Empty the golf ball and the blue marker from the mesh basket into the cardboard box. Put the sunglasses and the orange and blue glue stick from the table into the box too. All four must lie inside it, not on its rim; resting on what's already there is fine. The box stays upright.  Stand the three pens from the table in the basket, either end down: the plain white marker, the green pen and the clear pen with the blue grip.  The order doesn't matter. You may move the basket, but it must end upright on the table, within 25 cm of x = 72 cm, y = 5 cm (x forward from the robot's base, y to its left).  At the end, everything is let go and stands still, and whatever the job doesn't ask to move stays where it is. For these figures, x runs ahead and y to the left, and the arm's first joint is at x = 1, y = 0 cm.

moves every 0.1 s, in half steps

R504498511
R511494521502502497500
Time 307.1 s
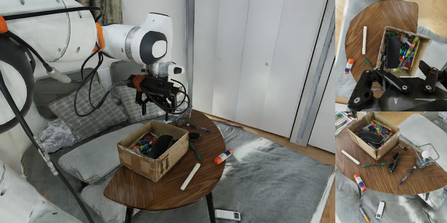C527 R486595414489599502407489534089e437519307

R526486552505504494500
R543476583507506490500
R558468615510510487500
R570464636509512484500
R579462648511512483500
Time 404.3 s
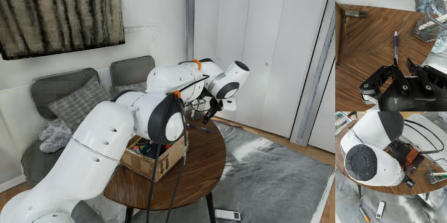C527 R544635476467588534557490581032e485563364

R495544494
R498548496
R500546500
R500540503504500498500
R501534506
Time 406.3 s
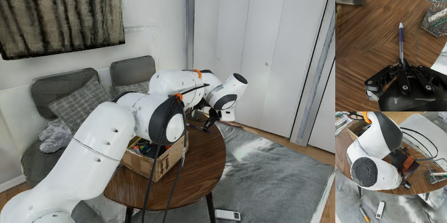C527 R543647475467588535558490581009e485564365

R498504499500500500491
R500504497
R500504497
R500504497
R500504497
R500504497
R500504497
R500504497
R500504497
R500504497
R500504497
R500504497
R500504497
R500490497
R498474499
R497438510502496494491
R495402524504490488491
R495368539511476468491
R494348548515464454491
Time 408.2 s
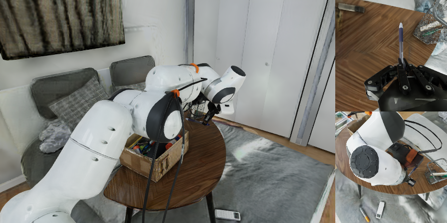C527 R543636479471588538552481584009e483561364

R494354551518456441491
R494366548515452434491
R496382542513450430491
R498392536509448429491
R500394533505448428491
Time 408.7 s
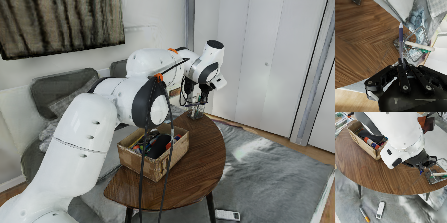C527 R541613492495590544511457589009e474552364

R503392532503450427491
R503390535500452424491
R501390538497452425491
R500392543493452424491
R500392546491452423491
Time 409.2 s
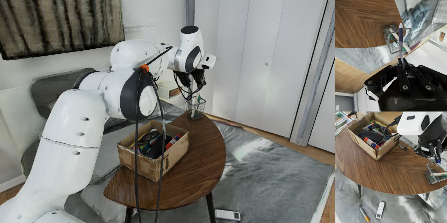C527 R539595501521585548462461584009e467549365

R504394554490456424491
R507394560489458426491
R508416566488468436491
R511436574491474446491
R515486567493482457491
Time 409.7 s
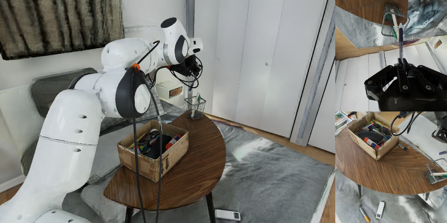C527 R536582511539577551433486573009e463551369

R519526557494488465491
R523536540495494474491
R521528526497496480491
R518502516499498484491
R516482509500500487491
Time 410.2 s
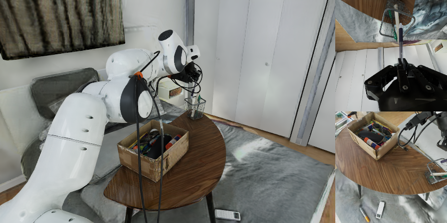C527 R537592517543574552428494569009e463557373

R514474505500502490491
R512472504500502490491
R512472504500502490491
R512472504500502490491
R509478504500502493491
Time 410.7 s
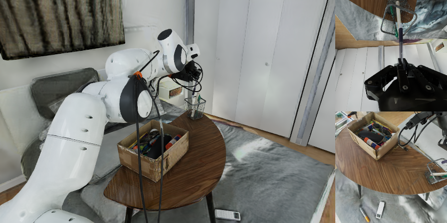C527 R538589517545572552428496569009e463557374

R505488504
R503498502
R503504500
R503506500
R501504498
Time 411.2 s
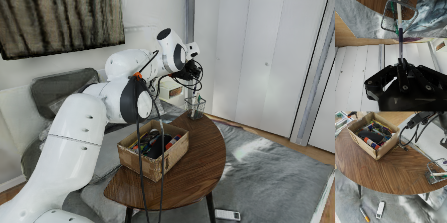C527 R539588518547571552428497569009e463558374

hold
hold
hold
hold
hold
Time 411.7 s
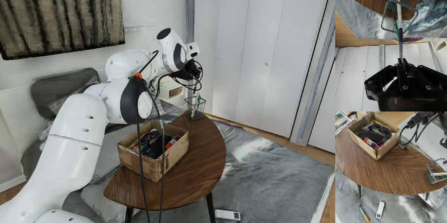C527 R539588517547572551429497570009e463558374

hold
R501512498
R504524498
R510554497
R515578497
R515596497
R512604494
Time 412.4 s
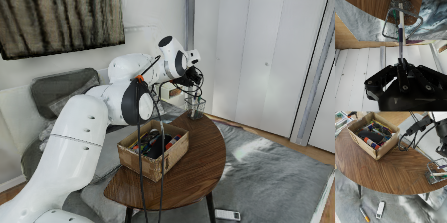C527 R540599517547573550429498571009e463560375

R504598491
R498590489
R491574488
R488560489
R487546488
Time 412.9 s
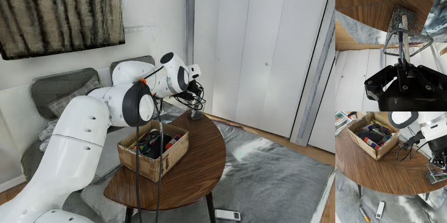C527 R541615517547573550429498571009e463562376

R488536489
R492520491
R494510491
R495502494
R495500494
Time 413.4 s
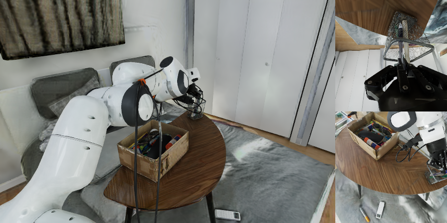C527 R540619516547573550429498571009e463562376

R495500494
R495500494
R494502491
R494504488
R496502489
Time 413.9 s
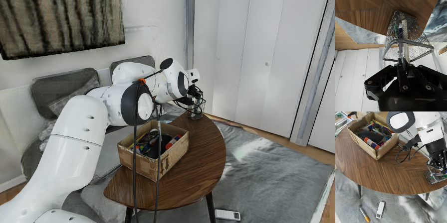C527 R540619516547572552428497570009e463561376

R496498492
R496498495
hold
hold
hold
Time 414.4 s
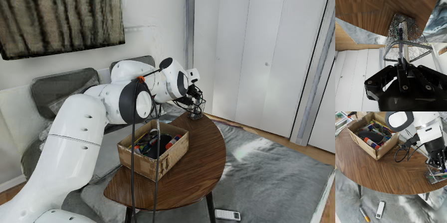C527 R539618515547572551428497570009e462559375

hold
hold
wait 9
R503500502500500500518
R503500502500500500518
R503500502500500500518
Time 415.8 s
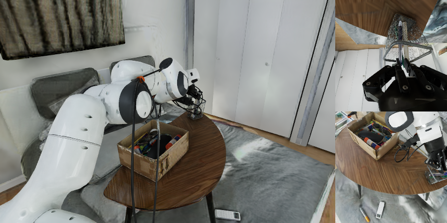C527 R539619515547572551428497570022e462559375

R503500502500500500508
hold
hold
hold
hold
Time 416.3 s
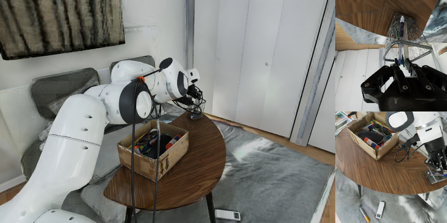C527 R539618515547572551428497570026e462559375

hold
hold
hold
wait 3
R494488495
R490474490
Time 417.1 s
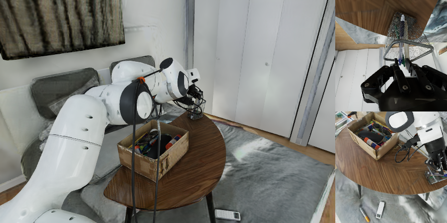C527 R540618515547572552429497570026e462559375

R478448476
R467426460496500502500
R448410423483500512540
R432406385470500523540
R418410360461498531540
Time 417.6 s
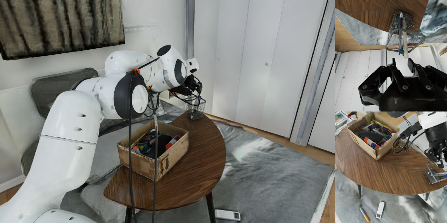C527 R536605509545576546430498572043e460552370

R411418349458496536540
R418438360462496534540
R426456376468494529531
R443480406480494520522
R455496428488494513512
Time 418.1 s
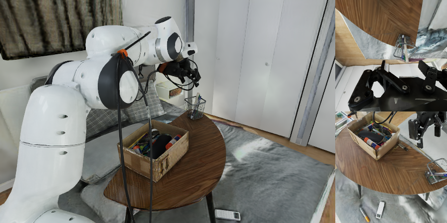C527 R527591490533589530431501572088e457539360

R466508449493496510500
R472512461496496509500
R476512469497496508500
R478510473497496508500
R478508476498496506500
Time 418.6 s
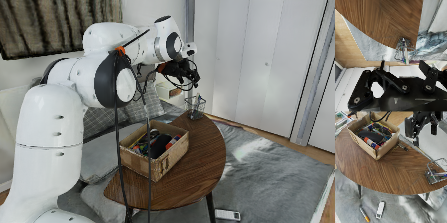C527 R525591488531590529431501572089e457537357

R478506476498496506500
R481506478498496506500
R486508482
R492510487
R498510493
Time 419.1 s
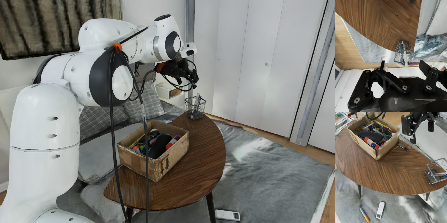C527 R522591485528591529429500571089e456535355

R500508500
R504504505
R504500508
R504498508
R504498508
R504498508
R504498508
R504498508
R504498508
R504498508
R504498508
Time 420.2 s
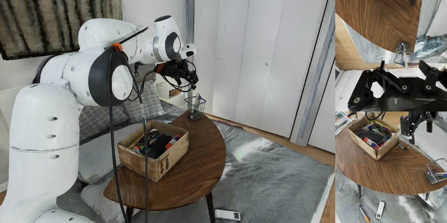C527 R522592484528592528429500571089e456535354

R504500508
R504502505
R504502505
R502502504
hold
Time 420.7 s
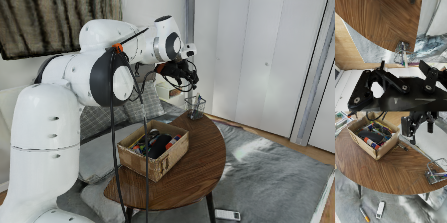C527 R523592485528592529429500571089e456535355

hold
hold
hold
hold
hold
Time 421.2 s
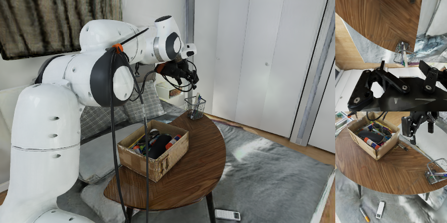C527 R523592485528591529429500571089e456536355

hold
hold
hold
hold
hold
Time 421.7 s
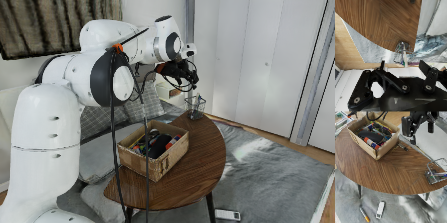C527 R523592485528591529429500571089e456536355

hold
hold
hold
hold
hold
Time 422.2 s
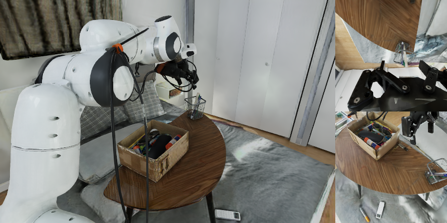C527 R523592485528591529429500571089e456536355

done
